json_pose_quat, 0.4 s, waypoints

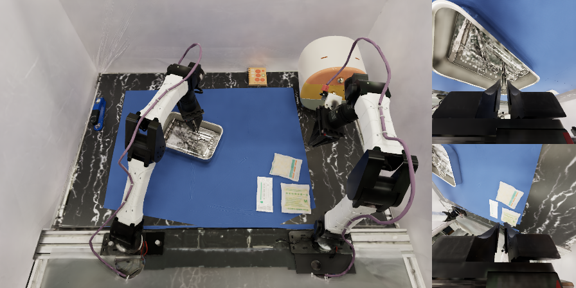R 283 -286 170, 15 42 -89, 1 -90 -43, 13. L 411 112 73, 2 -1 -100, 37 -93 2, 11. Camera -174 15 944, 50 2 -86, 0 -100 -2
{"right": {"position": [0.283, -0.286, 0.170], "rotation": [0.218, -0.973, 0.010, -0.075], "gripper": 0.013}, "left": {"position": [0.411, 0.112, 0.073], "rotation": [0.008, 0.982, 0.189, 0.009], "gripper": 0.011}}

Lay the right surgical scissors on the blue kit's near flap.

{"right": {"position": [0.283, -0.286, 0.171], "gripper": 0.012}, "left": {"position": [0.417, 0.110, 0.092], "rotation": [0.025, 0.981, 0.189, 0.036], "gripper": 0.000}}
